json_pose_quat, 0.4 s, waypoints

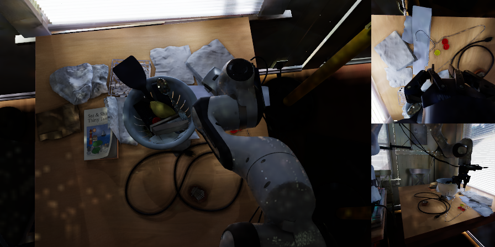R 645 -147 152, -1 1 -100, -100 3 1, 50. Camera 343 34 1265, 24 -4 -97, -16 -99 0
{"arm": {"position": [0.645, -0.147, 0.152], "rotation": [0.002, -0.697, 0.717, 0.006], "gripper": 0.050}}

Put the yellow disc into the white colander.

{"arm": {"position": [0.648, -0.164, 0.037], "rotation": [0.003, -0.750, 0.661, 0.008]}}
